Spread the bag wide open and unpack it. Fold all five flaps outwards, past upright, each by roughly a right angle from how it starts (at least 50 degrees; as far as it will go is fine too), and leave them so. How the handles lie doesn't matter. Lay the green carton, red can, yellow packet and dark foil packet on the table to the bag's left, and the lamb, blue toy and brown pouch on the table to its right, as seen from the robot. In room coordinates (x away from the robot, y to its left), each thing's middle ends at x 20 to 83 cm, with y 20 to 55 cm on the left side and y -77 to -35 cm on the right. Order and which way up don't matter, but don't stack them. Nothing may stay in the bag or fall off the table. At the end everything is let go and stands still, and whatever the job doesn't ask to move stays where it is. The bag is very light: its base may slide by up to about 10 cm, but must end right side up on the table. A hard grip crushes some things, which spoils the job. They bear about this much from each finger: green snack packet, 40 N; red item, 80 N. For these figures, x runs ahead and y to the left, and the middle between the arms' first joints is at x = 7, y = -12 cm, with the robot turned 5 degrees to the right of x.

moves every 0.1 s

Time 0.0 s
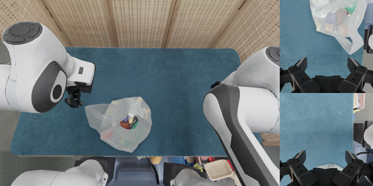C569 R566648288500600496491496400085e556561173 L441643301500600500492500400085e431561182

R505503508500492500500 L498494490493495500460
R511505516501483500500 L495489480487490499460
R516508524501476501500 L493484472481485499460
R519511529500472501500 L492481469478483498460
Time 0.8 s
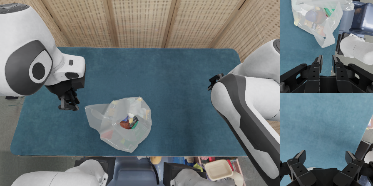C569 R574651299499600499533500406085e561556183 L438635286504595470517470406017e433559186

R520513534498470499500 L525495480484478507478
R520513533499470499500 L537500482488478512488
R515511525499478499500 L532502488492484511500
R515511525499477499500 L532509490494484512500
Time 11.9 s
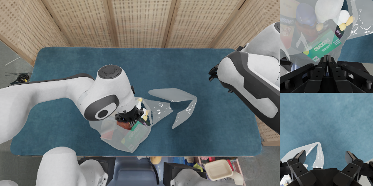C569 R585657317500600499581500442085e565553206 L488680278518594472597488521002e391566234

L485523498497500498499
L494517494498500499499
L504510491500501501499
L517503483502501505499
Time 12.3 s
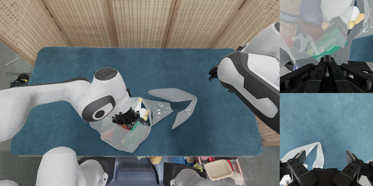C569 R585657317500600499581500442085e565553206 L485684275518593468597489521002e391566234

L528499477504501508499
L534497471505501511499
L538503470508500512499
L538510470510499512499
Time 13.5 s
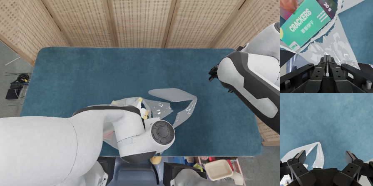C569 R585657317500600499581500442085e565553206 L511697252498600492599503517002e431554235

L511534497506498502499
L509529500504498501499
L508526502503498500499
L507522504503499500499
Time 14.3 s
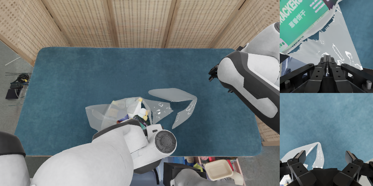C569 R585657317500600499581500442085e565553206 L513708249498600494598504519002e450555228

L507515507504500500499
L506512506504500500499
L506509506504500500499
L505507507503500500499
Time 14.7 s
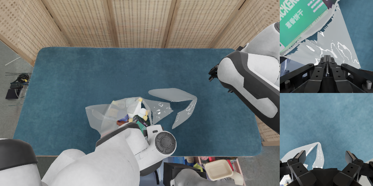C569 R585657317500600499581500442085e565553206 L513710249497600495598504519002e455555225

L505505506
L505504506
L505504506
L504504505
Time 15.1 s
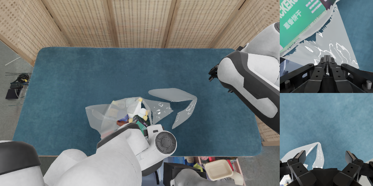C569 R585657317500600499581500442085e565553206 L514711250498600495598503519002e456555225

L502504504
L501503503
L500501502
hold
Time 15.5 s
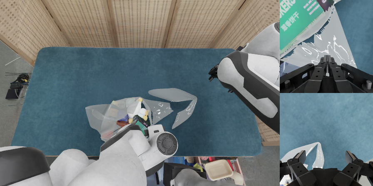C569 R585657317500600499581500442085e565553206 L515712251497600497598503519002e459556223

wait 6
L500498498
L500499498
hold
hold
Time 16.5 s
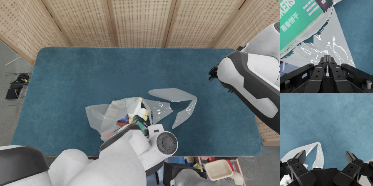C569 R585657317500600499581500442085e565553206 L515712251498600497598503519002e457556224

hold
L498500499
L498500499
L498500499
L489481511500502503499
L479462524499505506499
L469448537498505509499e405493549
L462437546497504509499e391497548
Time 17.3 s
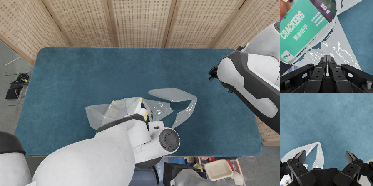C569 R585657317500600499581500442085e565553206 L509706257489599498599511511002e448555229

L473447538497501505499
L475461531497500502499
L473477525498501503499
L469486527499503505499
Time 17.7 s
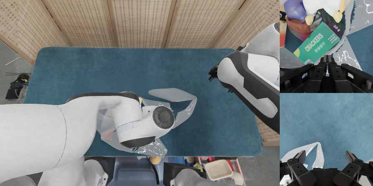C569 R585657317500600499581500442085e565553206 L501694267487599494599513510002e425555237

L465491532500503506499
L463493536500503506499
L464493536499503506499
L470477543501502501499
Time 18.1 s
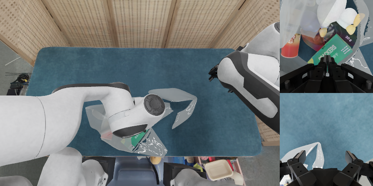C569 R585657317500600499581500442085e565553206 L491692275483598493598518507002e418556237

L476461551502502497499
L479452559504501493499
L480449563504500491499
L482462560503500491499
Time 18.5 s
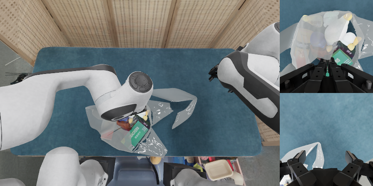C569 R585657317500600499581500442085e565553206 L485682290488599496599512507002e407559236

L484476555503500492499e473512506
L487487550502500494499e487508510
L490498549502501496499
L494504550503501497499
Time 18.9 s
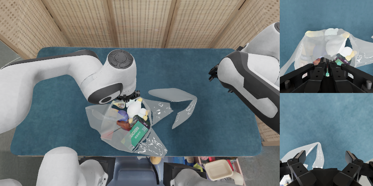C569 R585657317500600499581500442085e565553206 L480675306499600497600501508002e400562236

L496508553504501497499
L494514554504501500499
L491518554503501502499
L490520553503500504499
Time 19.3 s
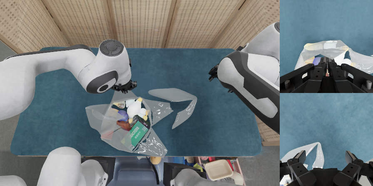C569 R585657317500600499581500442085e565553206 L477679318504600498600496507002e403563243

L492523549502500504499
L494523544503499504499
L496521538503499504499
L497516532503499504499
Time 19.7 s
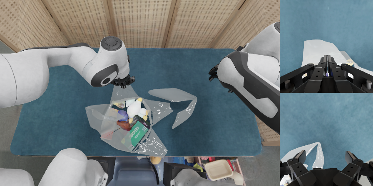C569 R585657317500600499581500442085e565553206 L475687327503600498600497507002e409563250

L498511528503500503499
L498505523503500503499
L498504521504500502499e514500508
L499504519504500502499e512500508
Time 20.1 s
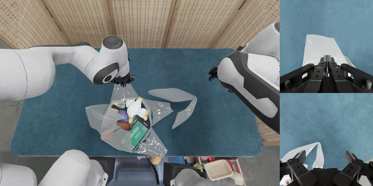C569 R585657317500600499581500442085e565553206 L474691331503600497600498507002e412564255

L499504518504500502499
L499504518504501502499
L499504518504501502499
L500504519504501502499
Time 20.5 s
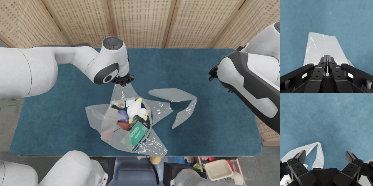C569 R585657317500600499581500442085e565553206 L473694333502600497600498507002e413565257

L501503517503500502499
L502501516503500501499
L503499514503500501499
L503498514503500501499
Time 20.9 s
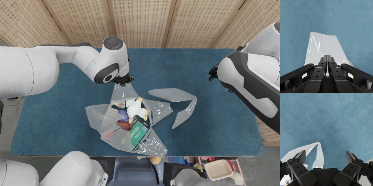C569 R585657317500600499581500442085e565553206 L473695333501600497600499506002e413566258

L502497513503499501499
L502497513503499501499
L502497511503499501499
L502498507
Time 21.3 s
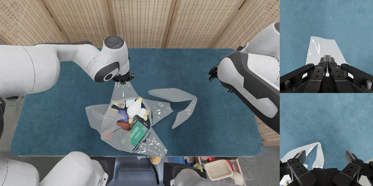C569 R585657317500600499581500442085e565553206 L473694336501600500600500506002e413566259

L502499503
hold
hold
hold
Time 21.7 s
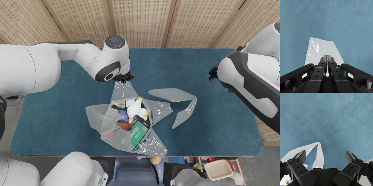C569 R585657317500600499581500442085e565553206 L474694337500600500600500507002e414566259

hold
L507498487500501503499
L516495475501503507499
L522492464501504510499
L523491455502505514499
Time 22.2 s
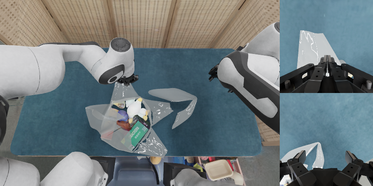C569 R585657317500600499581500442085e565553206 L480694332499600501600501505002e416565258

L519490451502505517499
L514491451502505518499
L509494450502505519499e557476457
L505497449501504518499e557478456
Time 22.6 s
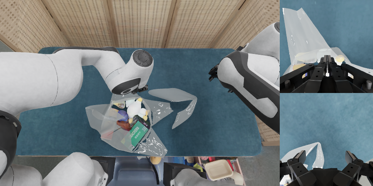C569 R585657317500600499581500442085e565553206 L489691319488599503599512498002e426560252

L503499448501504519499
L499502448501504519499
L498504448500504519499
L497506448500504518499
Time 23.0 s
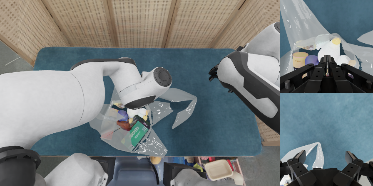C569 R585657317500600499581500442085e565553206 L493691306474596505596526492002e437557244

L497507447500504518499e536495471
L496508447500504518499
L496508447499504518499
L485508450500502515499
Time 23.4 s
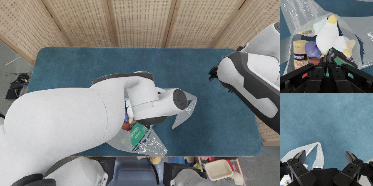C569 R585657317500600499581500442085e565553206 L496693291461592507591539487002e444556239

L474508454500501513499e545497425
L466508461500500511499e545497415
L449488481496499511499e538499401
L441465500493499510499
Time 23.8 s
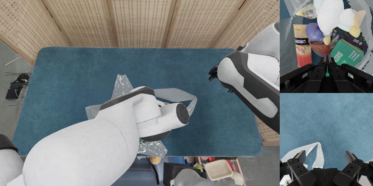C569 R585657317500600499581500442085e565553206 L489695278453588501587547485002e452555227

L437451512489497506499
L438446514486496502499
L447457508485496492499
L455469500484496485499
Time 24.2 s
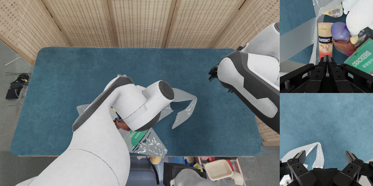C569 R585657317500600499581500442085e565553206 L474683284451587490587547483002e453555210

L460481495484496479499
L462489492485496477499
L463496491487496474499
L463500490488497473499
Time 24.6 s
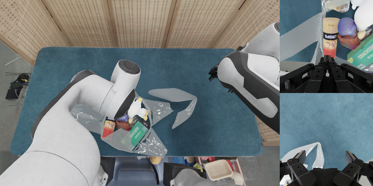C569 R585657317500600499581500442085e565553206 L461678286474593474596523483002e449555206

L464504491490497472499
L465506492491497471499
L463510494494497476499
L461514497496498481499
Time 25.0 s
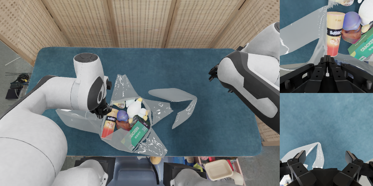C569 R585657317500600499581500442085e565553206 L448680285497594465599498486002e445554207

L462517498498498485499
L465524499500499488499
L467528500501500490499
L469530499501501491499
